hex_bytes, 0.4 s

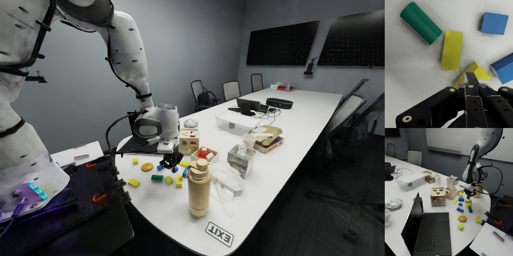R -106 504 531, 1 100 1, 79 -1 62, 0. Camera 584, -1 44 90, 100 1 0

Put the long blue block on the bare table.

8499D67AA81F7F5E6666D
